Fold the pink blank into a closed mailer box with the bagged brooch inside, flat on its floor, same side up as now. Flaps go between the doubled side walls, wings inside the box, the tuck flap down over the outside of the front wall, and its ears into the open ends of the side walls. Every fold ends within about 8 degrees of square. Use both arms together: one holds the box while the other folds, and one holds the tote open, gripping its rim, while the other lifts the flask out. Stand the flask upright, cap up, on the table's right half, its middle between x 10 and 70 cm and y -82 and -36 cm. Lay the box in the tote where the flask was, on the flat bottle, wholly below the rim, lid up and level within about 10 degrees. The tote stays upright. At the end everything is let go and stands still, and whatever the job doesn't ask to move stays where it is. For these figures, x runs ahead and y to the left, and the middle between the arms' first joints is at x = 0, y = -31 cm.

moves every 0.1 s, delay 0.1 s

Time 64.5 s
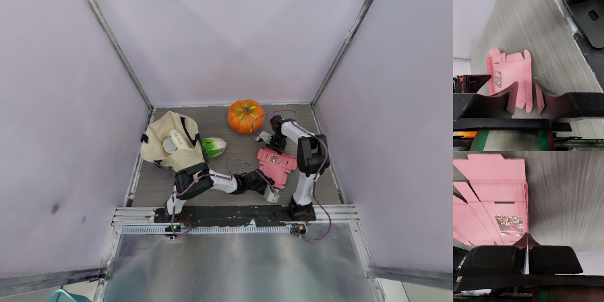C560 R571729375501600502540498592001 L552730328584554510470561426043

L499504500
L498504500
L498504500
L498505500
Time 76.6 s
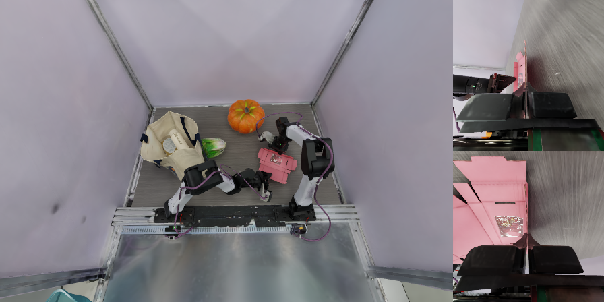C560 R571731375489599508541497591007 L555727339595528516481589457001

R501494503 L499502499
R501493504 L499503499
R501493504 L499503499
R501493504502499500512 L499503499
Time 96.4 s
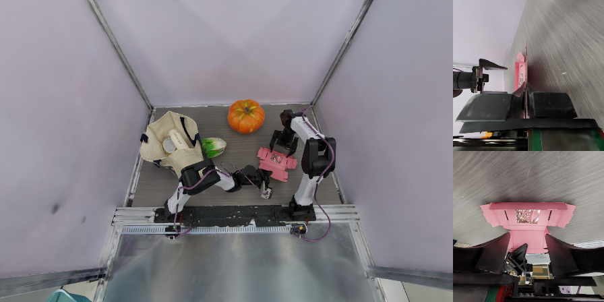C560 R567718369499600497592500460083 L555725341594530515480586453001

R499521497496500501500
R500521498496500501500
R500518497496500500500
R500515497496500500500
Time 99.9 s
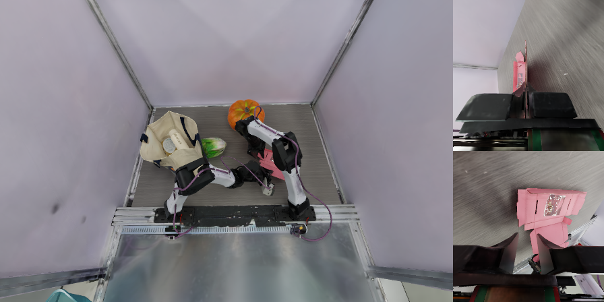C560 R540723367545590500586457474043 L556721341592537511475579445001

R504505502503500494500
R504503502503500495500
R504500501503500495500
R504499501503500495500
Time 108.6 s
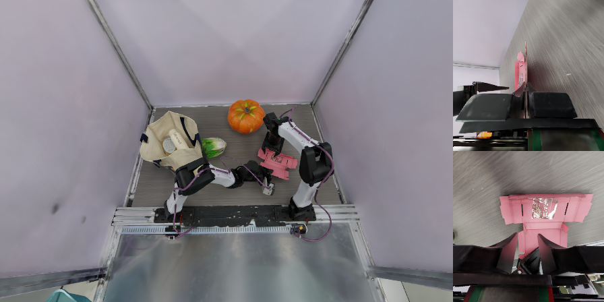C560 R555716368509599510591496458058 L555721341593535513477581446001

R528507497484497510520 L500508499505500498499
R520505494486496509513 L500507499506500497499
R510509493490496506509 L501504500506499497499
R503512493493496504500 L501500500505499497499
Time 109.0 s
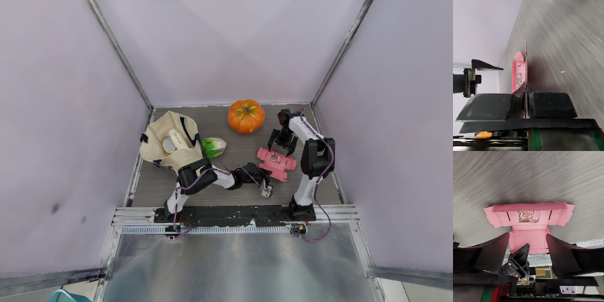C560 R566717369501600498591498458087 L554725341593535512476582448001

R499515494495497503500 L502496501505498496499
R498517494496498502500 L501497501504498497499
R499519494496499501500 L501497502503498497499
R499521494496499501500 L501498502503498498499
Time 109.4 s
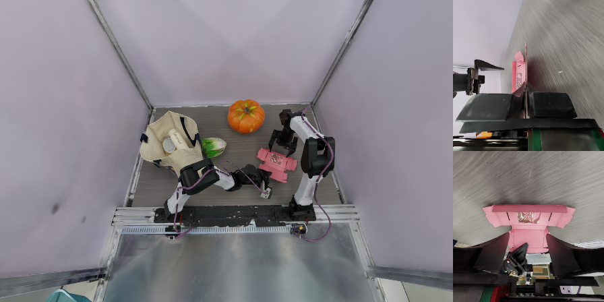C560 R567718369499600497592500460087 L555726340594533513477584451001

R499521494496500501500 L501498502503498498499
R499521495496500501500 L501498502503498498499
R500518494496500501500 L501498502502498499499
R500515494496500501500 L501498502502498499499
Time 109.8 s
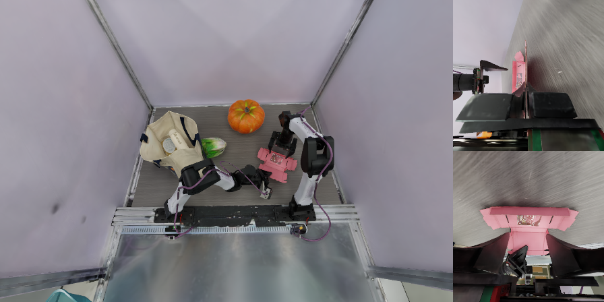C560 R567722369499600497592500461087 L555726340594532513478585452001

R500512494496500501500 L501497502502498499499
R500511494496500500500 L501497502502498499499
R500511493496500500500 L501498502
R500510493496500500500 L500498502
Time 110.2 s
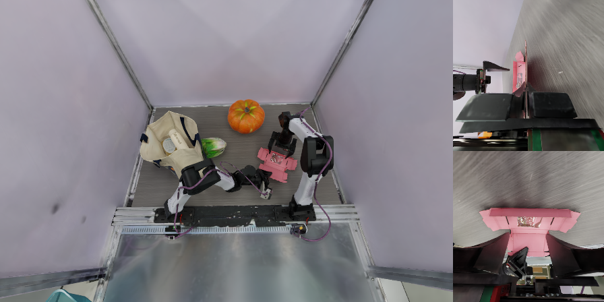C560 R567723369499600496592500461087 L555726340594531514478586453001

R500506495
R500502499
hold
hold
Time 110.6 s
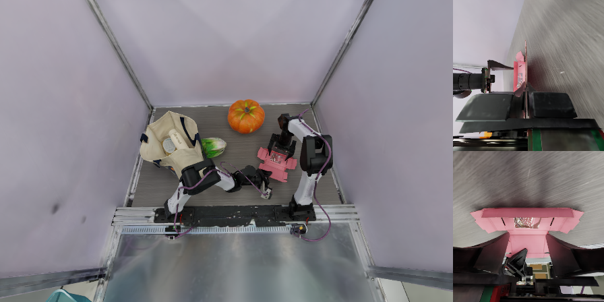C560 R567725368499600493592499461087 L555726341594531515479586453001

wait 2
R500507500
R501514499
R501519499
R501519499
R501514502
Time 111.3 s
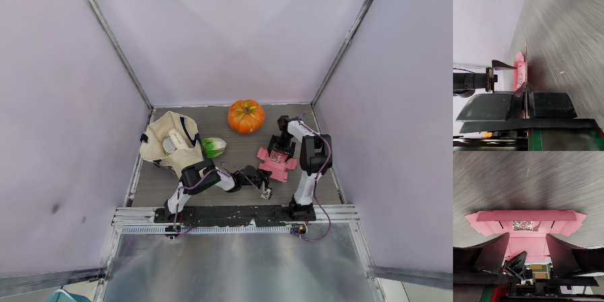C560 R567729367499600492592498461087 L555726341594531515479586453001

R500511503
R500509503
R500510502
R501510501
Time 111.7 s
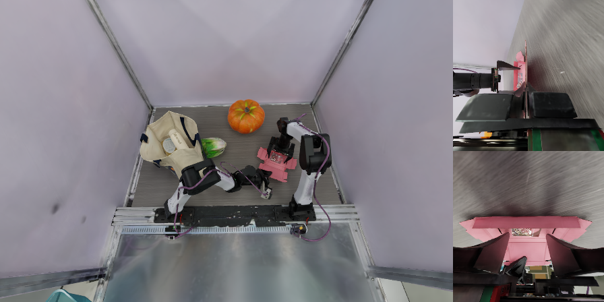C560 R567732367499600493592499461087 L555726341594531515479586453001

R500510501
R500508501
R500507501
R501506500
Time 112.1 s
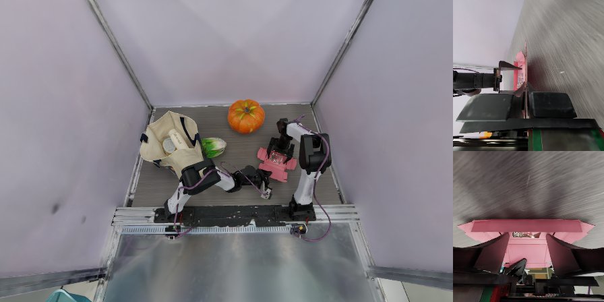C560 R567734367498600493592499461087 L555726341594531515479586453001

R501506499
R500506499
R500505499
R500505499
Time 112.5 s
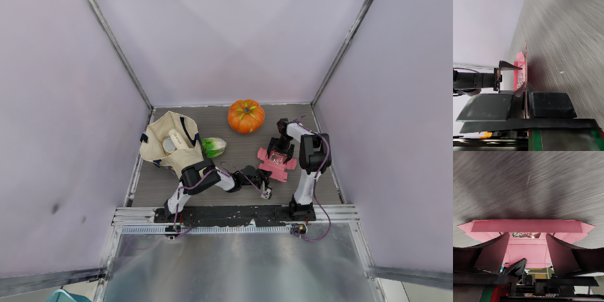C560 R567734367497600493592500461087 L555726341594531515479586453001

R500505499
R500505498 L500497500
R500505498 L501495501
R499505497 L501493502
R499505497 L502491502502500499499
R499505496 L503489503
R499505496 L503488503503500498499
R499505496 L504487506503500499499
R499505496 L505485506503500499499
R500505495 L506484507503500499499
R500505495 L507484508503500499499
R499505495 L509479513496501502499
R499505495 L510474517489500504499
R499505495 L513469522482500506499
R499505494 L512466524479500507499
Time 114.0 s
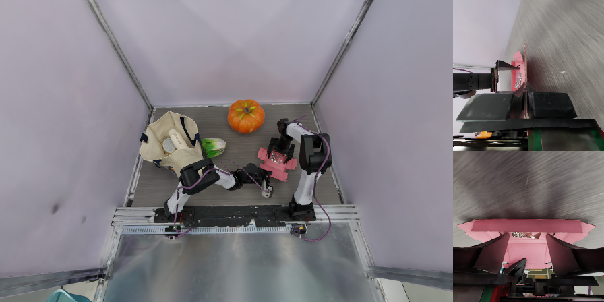C560 R567734367498600494592499461087 L556726342592536512475581447001

R499505494 L512467525480499507499
R497505493 L510469524482499506499
R496505492497501501500 L508471521488499503499
R496505492497501501500 L508474520491499502499
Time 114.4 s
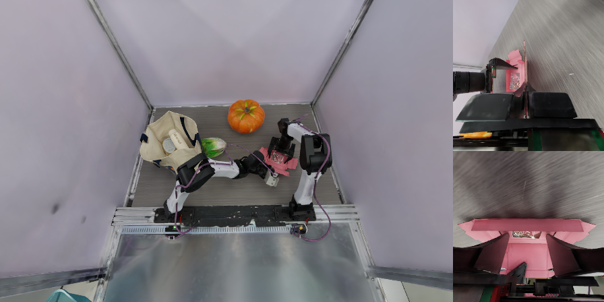C560 R568734368499600495592499461087 L558722345588548501467562429001

R496505492497501501500 L508478520493498502499
R496505492497501501500 L508482519494498501499
R496505491497501501500 L506491514502498498499
R496505492497501501500 L502500504507500496499
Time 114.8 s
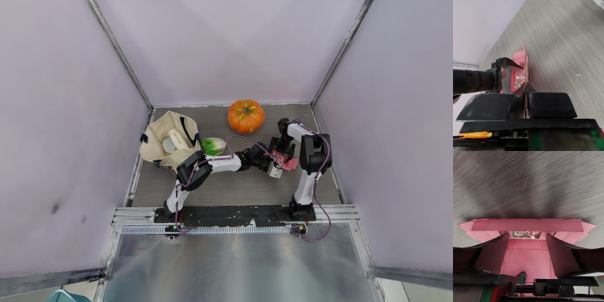C560 R568734368499600495592499461087 L560716350587550499467557425001

R496505492497501501500 L500502500508500496499
R496505492497501501500 L499503500507500497499
R496505492497501501500 L497503501504499500499
R496505492497501501500 L497503500
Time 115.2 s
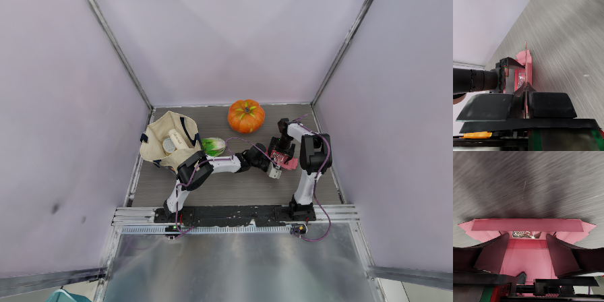C560 R568734368499600495592499461087 L560716351589546502470563428001

R496505492497501501500 L497503500
R496505492497501501500 L497503500
R496505492497501501500 L497503500
R496505492497501501500 L497503500
R496505492497501501500 L497503500
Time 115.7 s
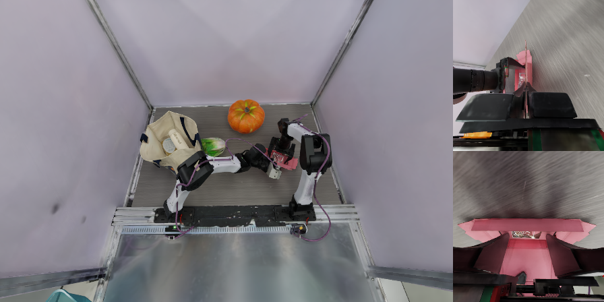C560 R568734368499600495592499461087 L560716351589545503470563429001

R496505492497501501500 L497503500
R496505492497501501500 L497503500
R496505492497501501500 L497503500
R496505492497501501500 L497503499
R496505492497501501500 L497503500
R496505492497501501500 L497503500
R496505492497501501500 L497502500
R496505492497501501500 L497502500
R496505492497501501500 L497502500
R496505492497501501500 L497502500
R496505492497501501500 L498502500
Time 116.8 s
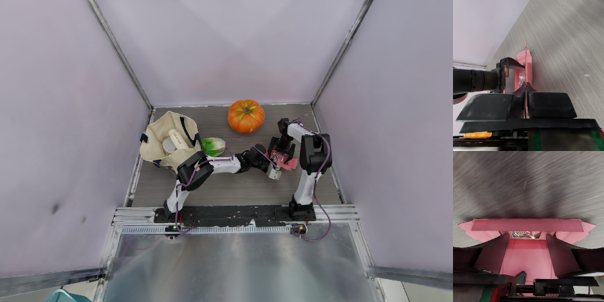C560 R568734368499600495592499461087 L560716351589546503470564429001

R496505492497501501500 L498502499
R496505492497501501500 L499502499
R496505492497501501500 L499502499
R496505492497501501500 L500502500
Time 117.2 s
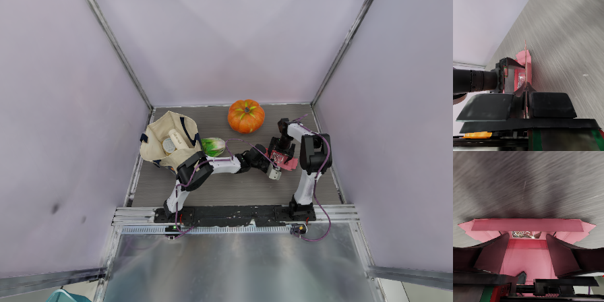C560 R568734368499600495592499461087 L560717350589546503469564429001

R496505492497501501500 L500502500
R496505492497501501500 L500502500
R496505492497501501500 L500502499
R496505492497501501500 L500502499
R496505492497501501500
R496505492497501501500
R497497495497501501500 L500502500
R499490498497501501500
R497489498 L500502500
R494489498
R491489500
R490489503
R488489505
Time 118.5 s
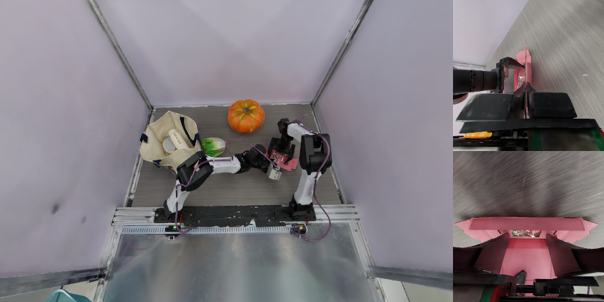C560 R568734367498600493592499461087 L560717350589546503469564429001

R486489507
R488490506
R491490506
R497488504
